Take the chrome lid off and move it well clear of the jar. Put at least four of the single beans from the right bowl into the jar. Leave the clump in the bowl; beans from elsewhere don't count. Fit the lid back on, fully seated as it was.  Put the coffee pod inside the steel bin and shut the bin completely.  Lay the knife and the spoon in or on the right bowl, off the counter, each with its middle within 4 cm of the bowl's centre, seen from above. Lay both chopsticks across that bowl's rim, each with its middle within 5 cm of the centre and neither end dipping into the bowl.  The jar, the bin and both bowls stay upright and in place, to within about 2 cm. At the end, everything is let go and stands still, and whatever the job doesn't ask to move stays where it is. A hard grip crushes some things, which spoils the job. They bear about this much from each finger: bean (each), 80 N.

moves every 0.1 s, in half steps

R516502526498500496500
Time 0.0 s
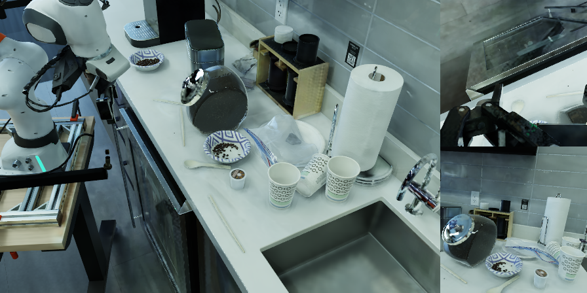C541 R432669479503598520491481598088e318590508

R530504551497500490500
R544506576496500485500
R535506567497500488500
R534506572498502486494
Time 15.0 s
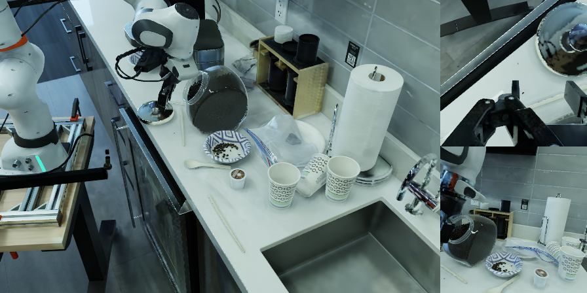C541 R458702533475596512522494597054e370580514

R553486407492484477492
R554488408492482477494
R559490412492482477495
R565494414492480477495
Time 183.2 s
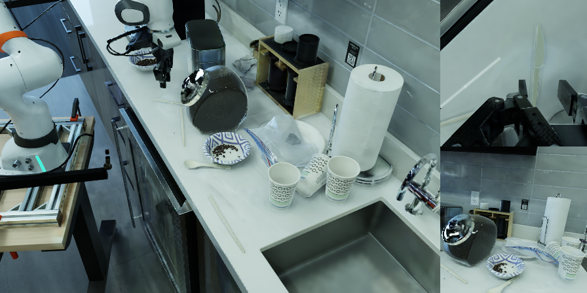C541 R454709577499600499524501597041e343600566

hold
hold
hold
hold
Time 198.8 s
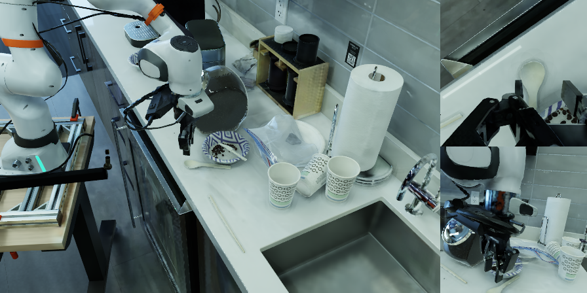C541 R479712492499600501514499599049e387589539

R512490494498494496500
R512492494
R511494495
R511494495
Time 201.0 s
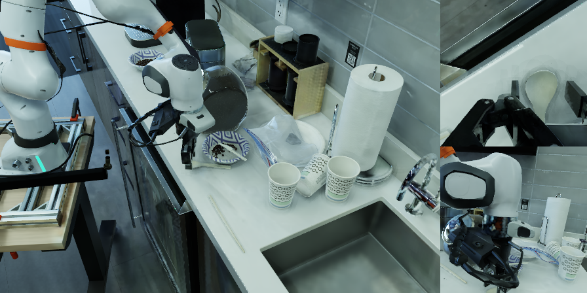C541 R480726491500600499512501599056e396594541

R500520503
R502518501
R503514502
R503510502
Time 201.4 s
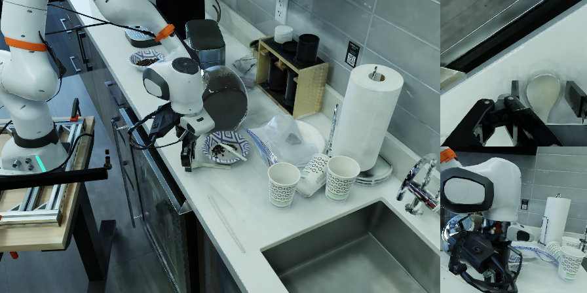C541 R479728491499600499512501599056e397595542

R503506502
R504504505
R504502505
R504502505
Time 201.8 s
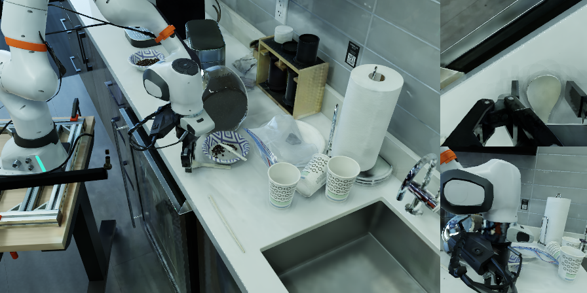C541 R480729491500600499511501599056e398595542

R502500504
hold
R502498504
R502498504
R502498504
R500498503
R502496501
hold
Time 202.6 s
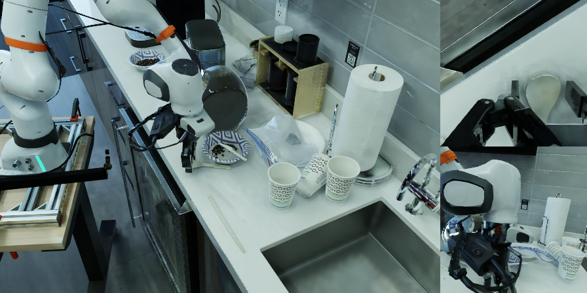C541 R480729491500600499511501599056e398595542

hold
hold
hold
hold
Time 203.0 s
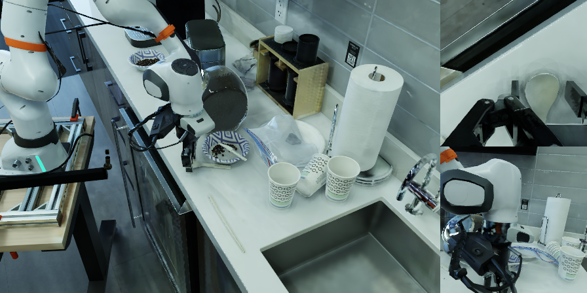C541 R480729492500600500511500599056e398595541

hold
hold
R498500499499500502460
R498500499499500502460
R500500500499516502460
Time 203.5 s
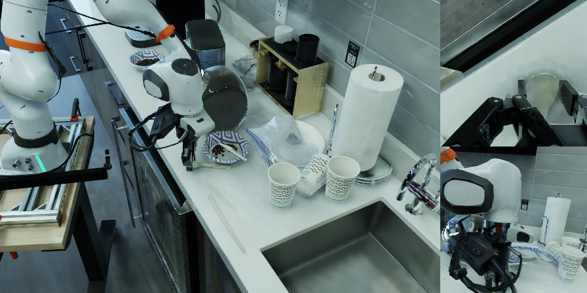C541 R480729492500600500511500599043e398594541

R500500500499532502460
R498500499499548502464
R498500499499556502464
R497500500498560503464
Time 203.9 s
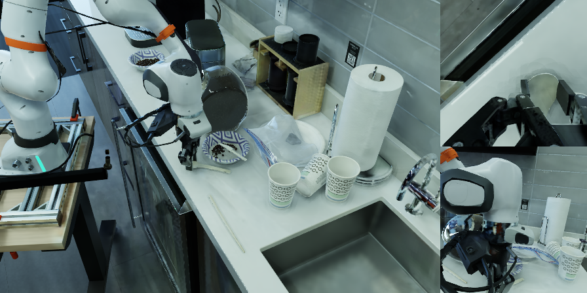C541 R480729491501600502531498595037e398595541

R496500502498560503490
R496502502496562505490
R497502500496562505490
R498502499495544504490
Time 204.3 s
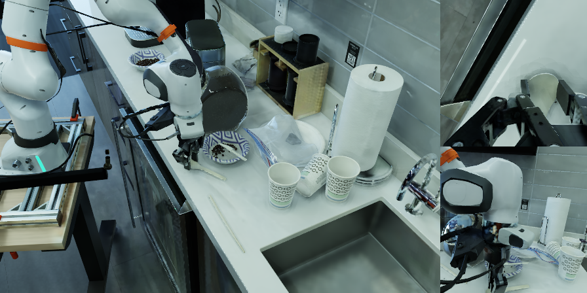C541 R480729492502600502556497583037e398596544

R498500499495528504490
R498500499495516504490
R497500500496510505490
R497500500496508505490
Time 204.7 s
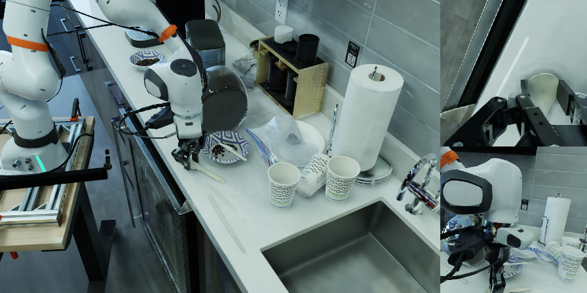C541 R480729491501600501561498579037e398597546

R496500502498508503490
R497500500496506502490
hold
hold
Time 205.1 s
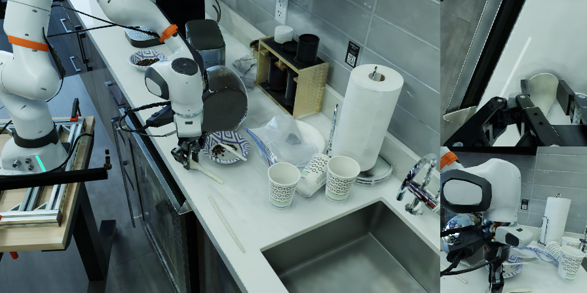C541 R480729492500600500563500577037e398599549

hold
hold
hold
hold
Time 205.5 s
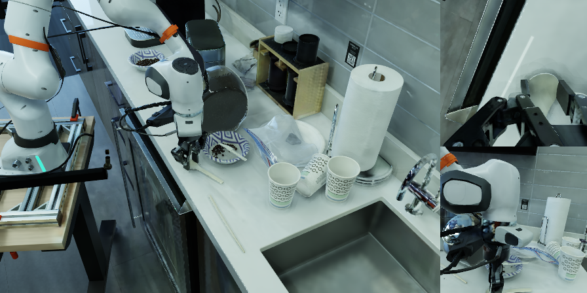C541 R480729491500600499564501577037e398599550

hold
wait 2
R500500503503500500514
R499500502503500500511
R510496493509500504510
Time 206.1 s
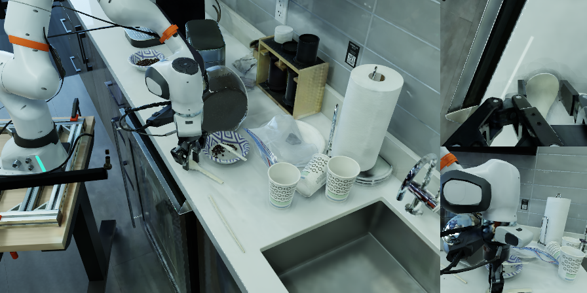C541 R480729491500600499564501577045e399600549

R523492482517500510500
R526492482516500509500
R533492472516498509494
R530496472515494511494
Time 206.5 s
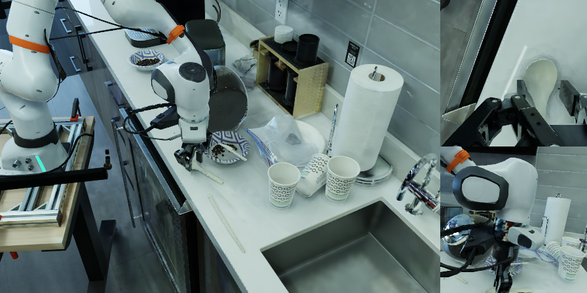C541 R483727489497600509566496575042e403600545

R528500476513494512495
R520502480507492510500
R515504479503492510488
R514508481502492511488
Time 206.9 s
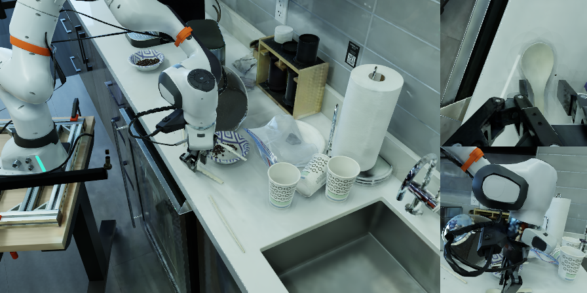C541 R486726487494598516566492574036e408602540

R513508482502492511488
R514510478502492511500
R513508475502492511500
R512508477502492511500
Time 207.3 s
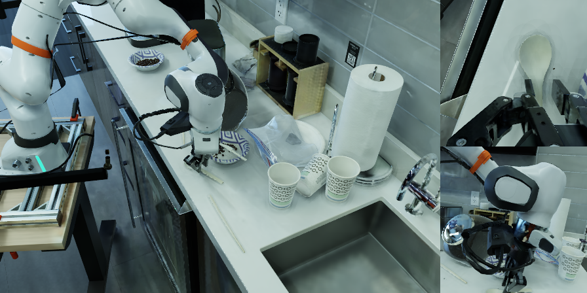C541 R488726487491598520566491574028e411604539

R508508479501492508500
R505508484498492506500
R499508487496494505500
R499506492496494505500
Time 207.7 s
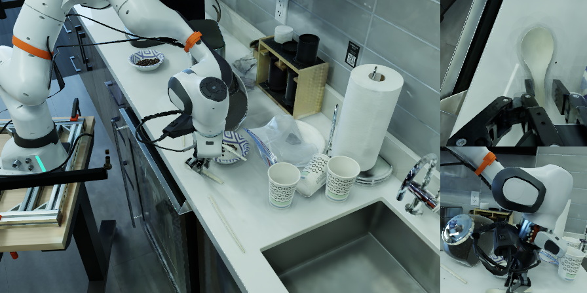C541 R489727485489597522566491574028e414605537

R499506492496494505500
R499506492496494505500
R499506492495494504500
R500504493
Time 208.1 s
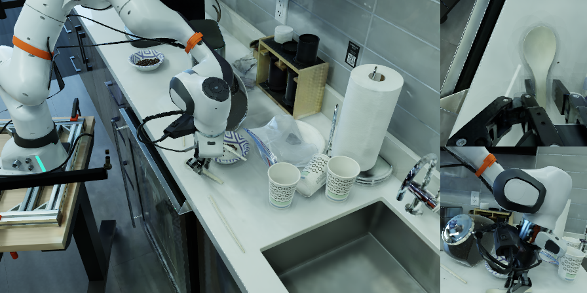C541 R489727484487597520565493576028e414606537

R501502496
hold
hold
hold
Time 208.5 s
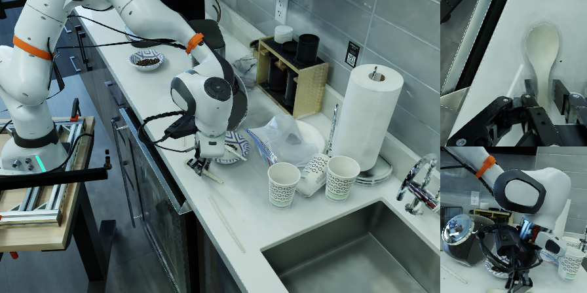C541 R489728484486597519564494576028e415607537

hold
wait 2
R499498502501500498472
R499498502501500498472
R500456503501500498475
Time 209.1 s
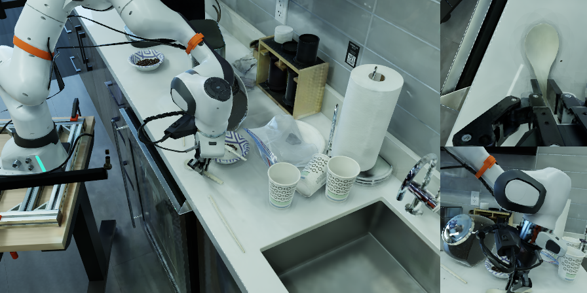C541 R489727484486597519564494577013e414606537

R500414503501502498486
R515398516496510495489
R531398535494522491489
R548424557491532486489
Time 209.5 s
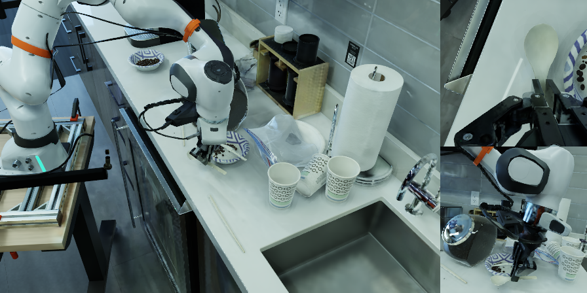C541 R493715484490598517566494575012e410603538

R555452567485540484490
R563472566480544483490
R561486562480544480490
R545494543485536484490
